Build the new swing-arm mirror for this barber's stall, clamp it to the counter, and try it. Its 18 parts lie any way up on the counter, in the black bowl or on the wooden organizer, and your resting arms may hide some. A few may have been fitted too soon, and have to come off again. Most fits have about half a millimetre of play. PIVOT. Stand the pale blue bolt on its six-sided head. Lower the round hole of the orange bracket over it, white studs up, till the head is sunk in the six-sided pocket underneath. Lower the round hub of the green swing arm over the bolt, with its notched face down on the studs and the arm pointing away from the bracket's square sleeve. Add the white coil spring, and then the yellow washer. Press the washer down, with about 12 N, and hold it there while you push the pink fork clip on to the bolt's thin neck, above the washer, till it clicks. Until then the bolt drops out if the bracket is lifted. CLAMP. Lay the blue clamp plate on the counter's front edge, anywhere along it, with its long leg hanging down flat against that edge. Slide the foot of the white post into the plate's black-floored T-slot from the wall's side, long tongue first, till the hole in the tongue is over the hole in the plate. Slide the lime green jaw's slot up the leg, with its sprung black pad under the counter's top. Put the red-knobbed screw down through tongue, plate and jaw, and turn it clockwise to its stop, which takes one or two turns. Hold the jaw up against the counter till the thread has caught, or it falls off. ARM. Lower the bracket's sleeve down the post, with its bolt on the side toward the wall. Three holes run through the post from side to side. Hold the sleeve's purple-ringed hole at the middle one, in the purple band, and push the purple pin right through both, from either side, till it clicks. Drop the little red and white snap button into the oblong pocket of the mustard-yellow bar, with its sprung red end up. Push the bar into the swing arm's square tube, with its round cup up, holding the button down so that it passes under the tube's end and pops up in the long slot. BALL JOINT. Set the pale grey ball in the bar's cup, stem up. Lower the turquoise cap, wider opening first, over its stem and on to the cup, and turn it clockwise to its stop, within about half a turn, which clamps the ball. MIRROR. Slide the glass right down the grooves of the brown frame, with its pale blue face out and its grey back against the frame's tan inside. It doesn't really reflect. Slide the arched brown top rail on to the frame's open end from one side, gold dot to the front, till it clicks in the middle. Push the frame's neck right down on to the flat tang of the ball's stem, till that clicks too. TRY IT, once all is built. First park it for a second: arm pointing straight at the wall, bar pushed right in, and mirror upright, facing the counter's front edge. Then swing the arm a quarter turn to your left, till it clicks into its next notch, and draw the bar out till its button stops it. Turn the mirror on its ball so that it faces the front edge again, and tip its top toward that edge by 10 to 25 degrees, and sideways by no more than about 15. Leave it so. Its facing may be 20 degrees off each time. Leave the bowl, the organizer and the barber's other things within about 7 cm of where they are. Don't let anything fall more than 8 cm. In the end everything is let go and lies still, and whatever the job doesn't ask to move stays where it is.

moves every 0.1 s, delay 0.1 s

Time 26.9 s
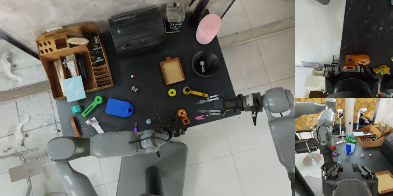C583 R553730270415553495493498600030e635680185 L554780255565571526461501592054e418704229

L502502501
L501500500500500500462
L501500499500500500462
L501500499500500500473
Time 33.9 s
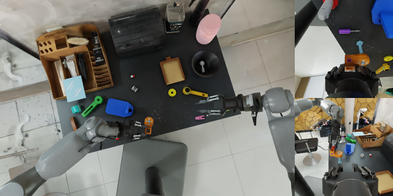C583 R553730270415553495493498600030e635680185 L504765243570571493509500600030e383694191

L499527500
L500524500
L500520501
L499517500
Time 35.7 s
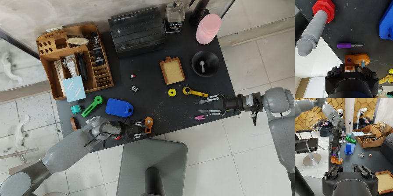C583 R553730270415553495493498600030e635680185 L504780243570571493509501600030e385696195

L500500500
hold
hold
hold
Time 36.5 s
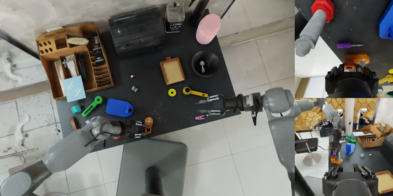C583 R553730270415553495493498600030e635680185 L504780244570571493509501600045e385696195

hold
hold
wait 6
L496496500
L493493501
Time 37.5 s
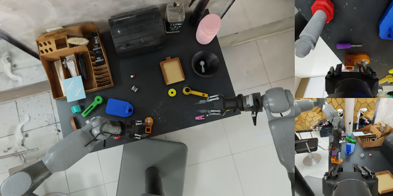C583 R553730270415553495493498600030e635680185 L504780243570571492510502600049e384696194

L484484503
L478477503
L470462510500494502516
L466452515498488504516
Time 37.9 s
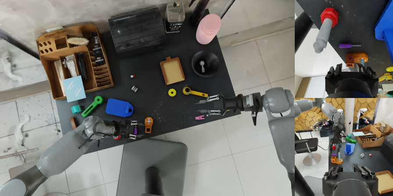C583 R553730270415553495493498600030e635680185 L495771244569572493506504600053e381697186

L462453521497482505511
L459463523496477507500
L462475521496477507500
L467480519496480506500
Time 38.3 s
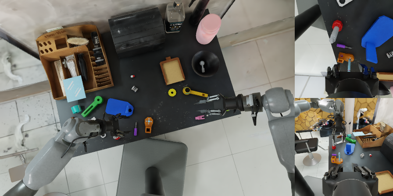C583 R553730270415553495493498600030e635680185 L478757253561579508475509597064e377698175

L468487519495480506500
L468489521496479506500
L458494523494475509500e514413488
L446495528493470511500e522404488
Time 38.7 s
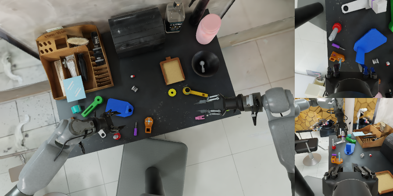C583 R553730270415553495493498600030e635680185 L472753259554583514456514589064e379686173

L434499533493465514500e532405491
L438503531493467514500
L452515526492470511500
L454520528492471511500e540458530
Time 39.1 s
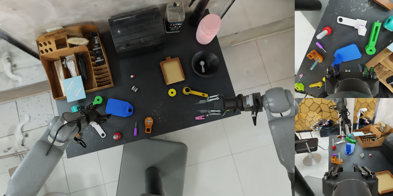C583 R553730270415553495493498600030e635680185 L449754272529592526417510556064e391658176

L460535525492474510500e542468541
L464545525494477509500
L478542513495487506500
L491528506498496503500e523494525
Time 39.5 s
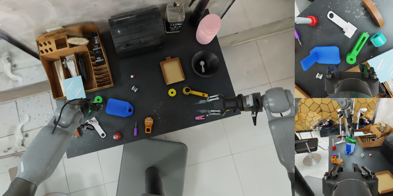C583 R553730270415553495493498600030e635680185 L435770281510597522404504527064e404648188

L500511503e518491512
L497504499
L498501499
L500500499
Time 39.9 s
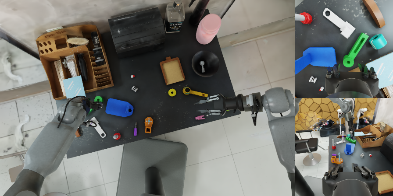C583 R553730270415553495493498600030e635680185 L435772282509597523404503527064e408648194

hold
L501508500
L503516502499499499500
L504526504e516503523
L503530507e519505527
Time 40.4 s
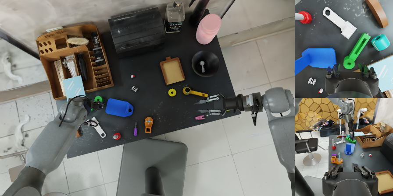C583 R553730270415553495493498600030e635680185 L437778283511597523403505526064e410649197

L500524503
L500516501
L501506502
L501502501e506498504
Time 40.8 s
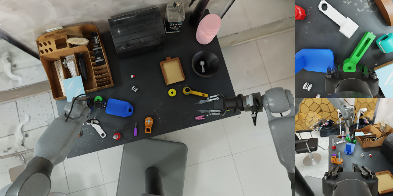C583 R553730270415553495493498600030e635680185 L437785284510597522403504526064e414650203

L500499501500500500463e506497502
L499500500499500500463
L499500500499500500473
L499500500500500500486
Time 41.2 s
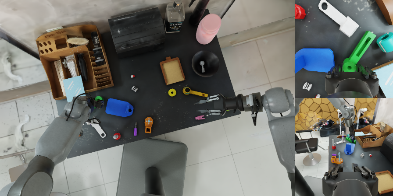C583 R553730270415553495493498600030e635680185 L437785285510597522403504526042e415650203

L500500500500500500486
L500500500500500500486
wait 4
L500495500
L500491500
L502478502501501500490
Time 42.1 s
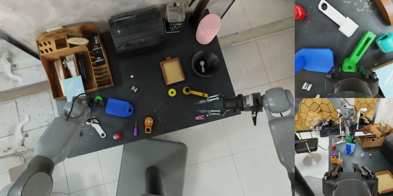C583 R553730270415553495493498600030e635680185 L437783284510597522403504526042e416648202

L504469503e513480488
L522463516506510498490e516481491
L537462526510518498490
L549465527512522497490
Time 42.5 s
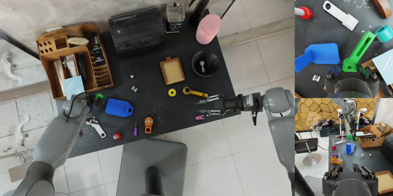C583 R553730270415553495493498600030e635680185 L445771289515595526408504539042e419643200

L556466525512524496490
L560469517510526496490
L561471513510526496490
L563474504509528497490
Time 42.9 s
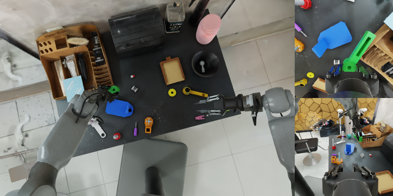C583 R553730270415553495493498600030e635680185 L469758296531589532429500570042e422642200

L563476496508530497490
L561479488507531498490
L555482482507531499490
L550486475506531500490e508500506
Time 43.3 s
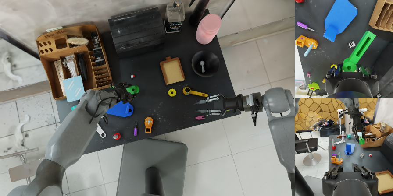C583 R553730270415553495493498600030e635680185 L493750291546586524466492594042e426641202

L545489472504531501490
L539492468503532502490
L533494467504531503490
L524498467504530505490
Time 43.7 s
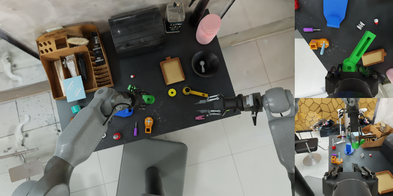C583 R553730270415553495493498600030e635680185 L508747277550586506512487598042e431640204

L518501465503531506490
L510503467502531507490
L504505469503530508490
L498507474503530510490
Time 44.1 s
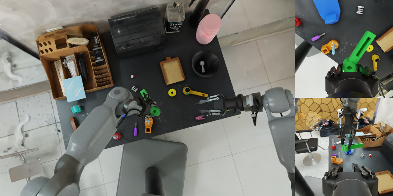C583 R553730270415553495493498600030e635680185 L512749263539591489555487582042e437639206

L493508476503530511490
L487512483504529512490e505506509
L482514487504528513490e500510511
L489514492503519508490
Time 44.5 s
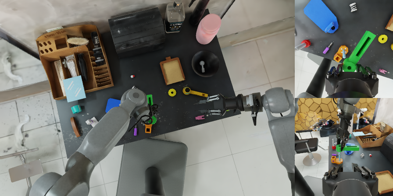C583 R553730270415553495493498600030e635680185 L505754255514597482586497551042e442640209

L494514497502511505490
L497509498500506502490e494510508
L500504499e491509506
hold
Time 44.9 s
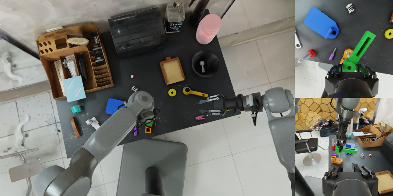C583 R553730270415553495493498600030e635680185 L504758254508598481591500542042e442643212

L501499501
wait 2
L501501501501499500490
L500503502
L500504502e491509506
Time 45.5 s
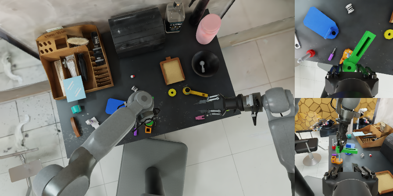C583 R553730270415553495493498600030e635680185 L504758255508598483591500542042e440644213

L500503501e488511507
L501503500
L501503500
L500504500
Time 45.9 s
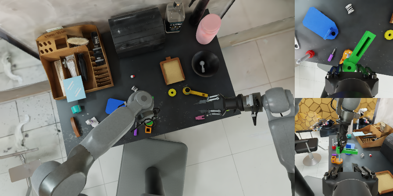C583 R553730270415553495493498600030e635680185 L504759255508598482591500542042e438647214

L500504500
L500504499e494507504
L500505499e493508505
L501505498
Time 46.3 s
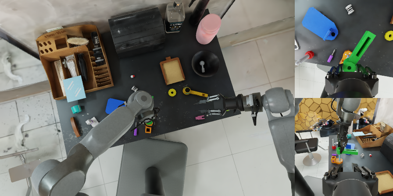C583 R553730270415553495493498600030e635680185 L504761256508598483590500543042e437648215

L501504498
L500504499
L500504499
L500505499
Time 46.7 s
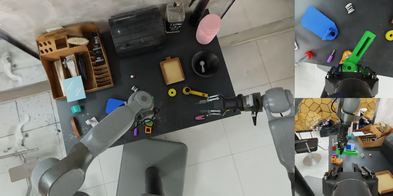C583 R553730270415553495493498600030e635680185 L504762255508598483591500542042e437649216

L500506499
L500507499
L500506499e496507504
L499504499e495507504
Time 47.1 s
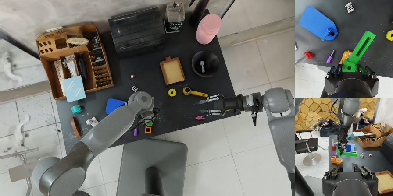C583 R553730270415553495493498600030e635680185 L504764255508598483591500542042e436650217

hold
hold
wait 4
L500506500
L500511499
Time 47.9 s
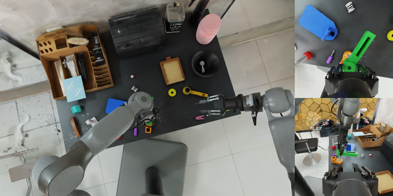C583 R553730270415553495493498600030e635680185 L504765255508598483591500542042e435652218

L500518499
L500523500
L499523499
L499521499
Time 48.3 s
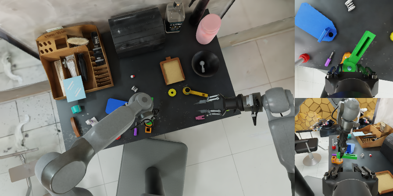C583 R553730270415553495493498600030e635680185 L504773255509598483591499542041e436655220

L500516499
L500514499
L500510500
L499507500
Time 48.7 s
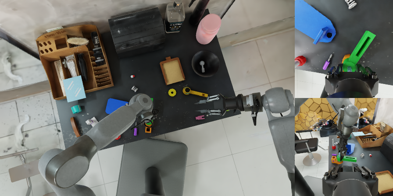C583 R553730270415553495493498600030e635680185 L504778255509598483591500542041e437657222

L499503500
hold
hold
hold
L500501500500499501520
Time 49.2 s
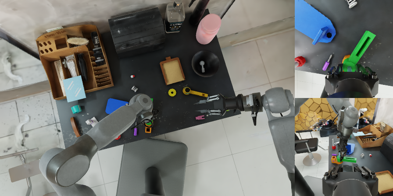C583 R553730270415553495493498600030e635680185 L504779255509598482591500542041e437657223

L500501500500499501520
L500500500500500500516
L500500500500500500505
hold
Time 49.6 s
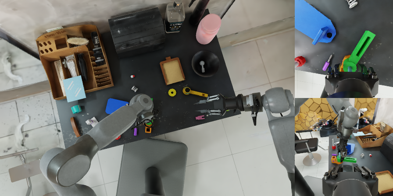C583 R553730270415553495493498600030e635680185 L504779255508598483590500543060e438657223

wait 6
L500495500
L500490501
L499477504
L498468506
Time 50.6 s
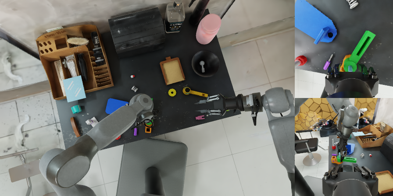C583 R553730270415553495493498600030e635680185 L503776255507598482590502543060e438655221

L495465523508495505488
L491468537515489512488
L490481543520487516491
L488494544522486517500
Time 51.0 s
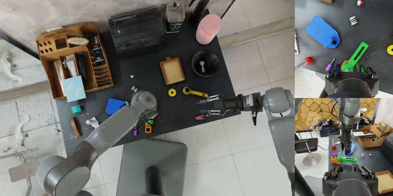C583 R553730270415553495493498600030e635680185 L500764268494600500583504555049e443649218

L486505543521486518500e535498505
L486509542521486518500e535508512
L486519542520486517500
L484525543519486516500
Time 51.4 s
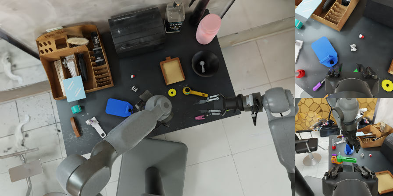C583 R553730270415553495493498600030e635680185 L494768286466590527568504574049e457649220

L484523531512491510500e522527520
L489518518505497505500e502522516
L495508507
L501503501
